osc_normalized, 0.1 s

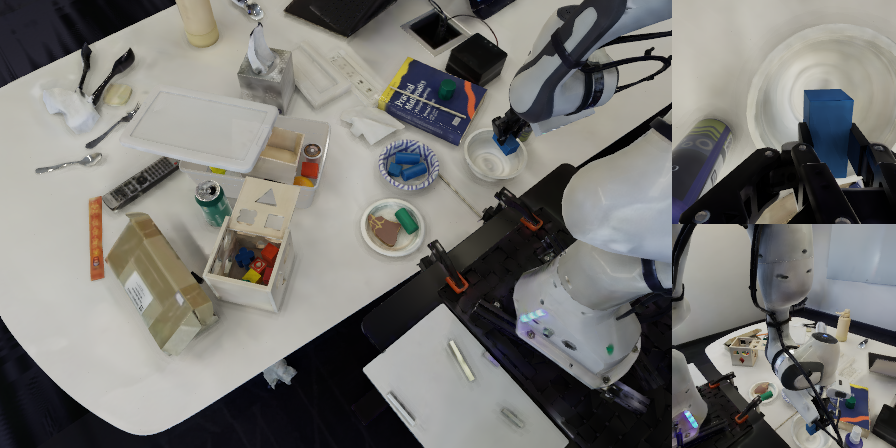R 323 -280 112, 0 0 -100, 25 97 0, 29. Camera 60 470 978, 35 -30 -89, -63 -78 1

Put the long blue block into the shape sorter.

[0.002, 0.001, -0.002, 0.000, 0.000, 0.000, 1.00]
